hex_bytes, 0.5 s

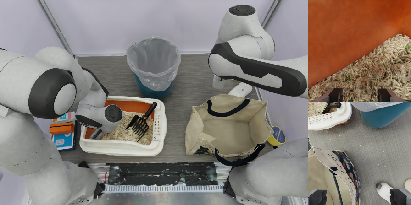R 236 618 481, 1 100 -2, 26 1 97, 77. L -277 911 379, -37 91 17, 57 8 82, 42. Camera 956, -2 86 50, 100 3 0

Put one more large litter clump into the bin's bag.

8008008008008008000087FE7F88237DE8497E2884
